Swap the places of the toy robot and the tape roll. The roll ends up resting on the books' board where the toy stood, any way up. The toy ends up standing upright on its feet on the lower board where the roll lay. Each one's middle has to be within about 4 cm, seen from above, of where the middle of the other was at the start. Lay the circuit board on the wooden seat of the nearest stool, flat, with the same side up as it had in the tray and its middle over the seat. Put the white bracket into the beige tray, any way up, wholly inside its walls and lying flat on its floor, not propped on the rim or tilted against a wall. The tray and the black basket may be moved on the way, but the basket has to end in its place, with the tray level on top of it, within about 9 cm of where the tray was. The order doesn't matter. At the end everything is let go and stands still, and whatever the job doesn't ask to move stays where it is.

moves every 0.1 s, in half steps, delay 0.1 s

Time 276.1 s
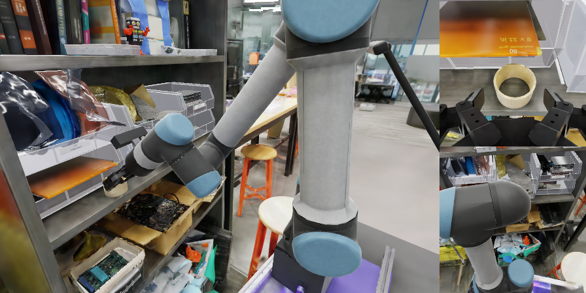C521 R426582395432565534545500589080

R468520518
R470518518
R472518517
R477514514
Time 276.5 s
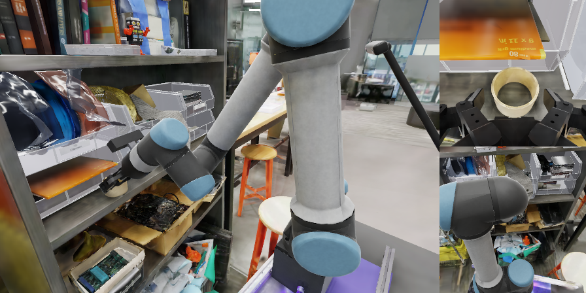C521 R423585396432565534545500589080

R480512511
R485508510499502502460
R490504507499502502460
R492502506499502502460
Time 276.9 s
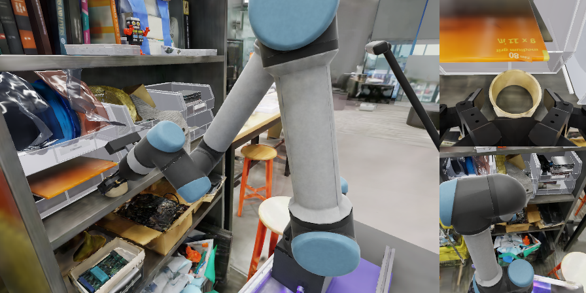C521 R421586397432565535545500589080

R495500505
R496498505500500500460
R497498503500500500460
R499498504500500500460
